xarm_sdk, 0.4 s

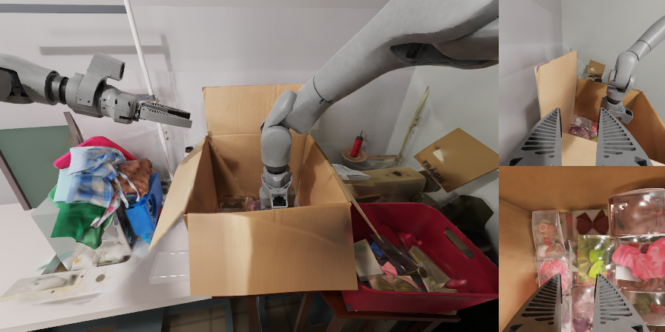R 498 -65 126, 6 -10 -99, 4 99 -9, 61. L 564 198 470, 26 -90 -35, -95 -30 7, 68. Base. Camera 49 27 653, 84 0 -54, 0 -100 -1
right.set_servo_cartesian([498.3, -64.8, 126.1, -174.6, 3.3, 178.2])
right.set_gripper_position(431)
left.set_servo_cartesian([563.8, 197.8, 469.5, 169.2, -68.9, -62.6])
left.set_gripper_position(481)
base.move(0.0, 0.0, 0.0)

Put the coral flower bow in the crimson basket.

right.set_servo_cartesian([504.8, -117.3, 122.2, -168.7, 3.9, 176.1])
right.set_gripper_position(552)
left.set_servo_cartesian([563.7, 197.8, 469.5, 169.2, -69.0, -62.5])
left.set_gripper_position(484)
